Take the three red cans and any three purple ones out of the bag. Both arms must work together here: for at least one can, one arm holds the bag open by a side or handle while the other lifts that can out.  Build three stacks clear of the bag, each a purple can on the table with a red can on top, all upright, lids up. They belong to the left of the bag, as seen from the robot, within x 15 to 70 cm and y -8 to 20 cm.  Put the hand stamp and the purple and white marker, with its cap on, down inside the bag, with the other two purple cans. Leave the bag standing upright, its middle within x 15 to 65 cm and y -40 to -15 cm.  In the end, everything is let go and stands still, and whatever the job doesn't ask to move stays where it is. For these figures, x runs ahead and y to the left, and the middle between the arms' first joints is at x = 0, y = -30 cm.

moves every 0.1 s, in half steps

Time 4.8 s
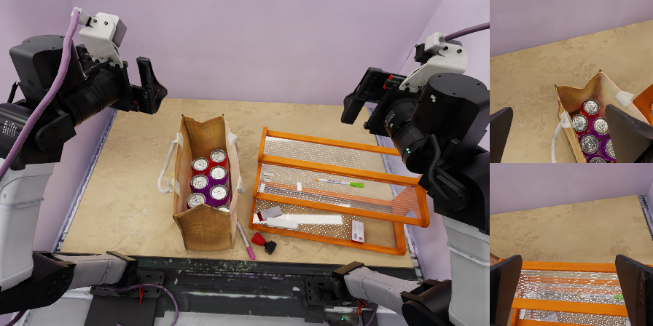C556 R563589351504520598599515493089 L451593366532528591595498468089

R481534484485508504500 L506540481484488505500
R462570469470516507500 L510578460466474511500
R418600456454514509500 L536616438452472516491
R399608451450516510500 L548636424444472519491
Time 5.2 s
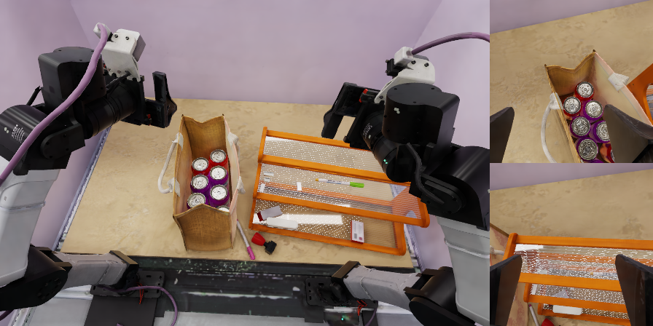C556 R551598346499534594598517495089 L457602359528541587596498471084

R381606454451516514494 L548634434447472519490
R375606453453516517494 L544624442450474520495
R377600449454514522485 L532594459463480517495
R381588447459512528489 L525566469474486512500
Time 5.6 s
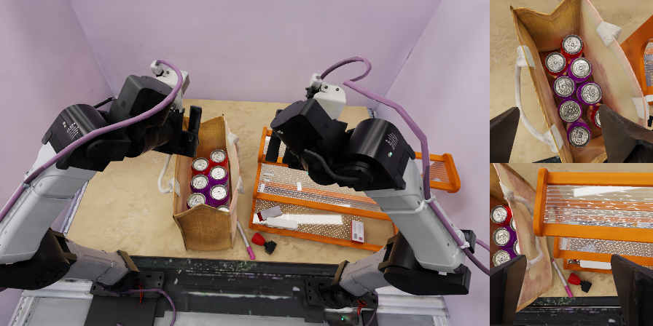C556 R526617339496559581598518492077 L468619350519562576597501475076

R375584449461508531477 L507534482488488507500
R366588447459504533484 L496514491495490504500
R375586453463502527477 L490506497498492501500
R383584460465500523487 L492504499500492503500
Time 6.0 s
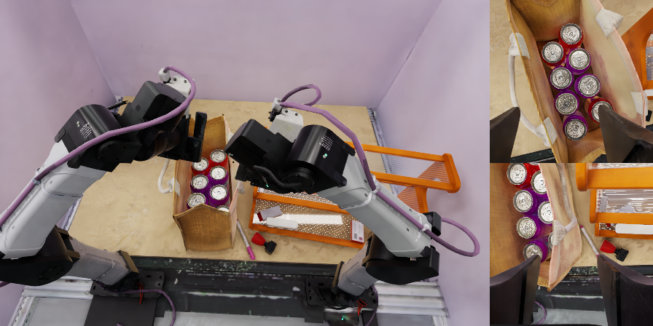C556 R507631332489573567596526487050 L469622349517565574597501477075

R411564471476500518486 L493504500500494503500
R434546479482500513494 L493504500500494503500
R460524487492500509500 L494502499
R477510492496502505500
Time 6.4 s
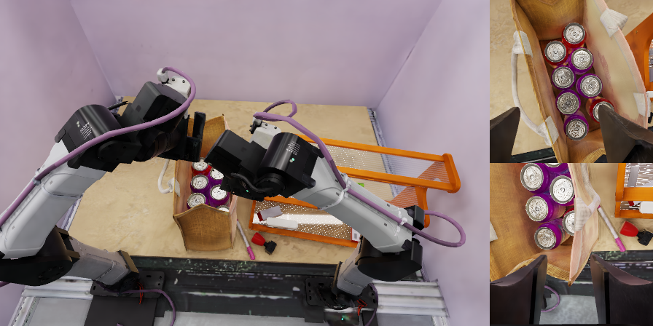C556 R498638329485578560594530485041 L468622348514565574598502480075

R486506495
R490504497
R493504498
R493504498
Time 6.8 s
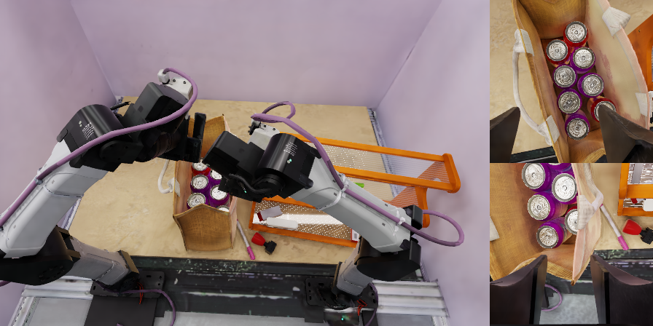C556 R497638329484579560594530484041 L468623348513566574598503480075

R494502499
hold
hold
hold
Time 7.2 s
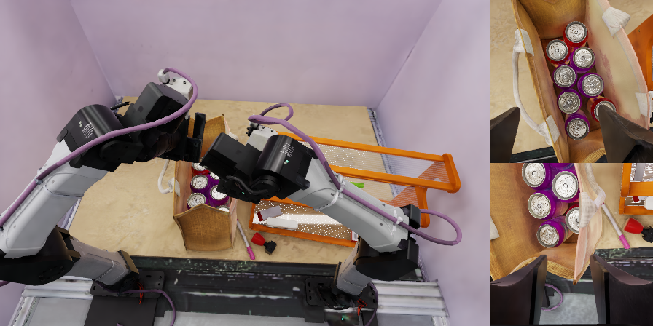C556 R497639328485579559594530484041 L468623348513566574598502480075

R501496502
R501496502
R501496502
R502496503
R502496503
R502496503
R502496503
R502496503
R502496503
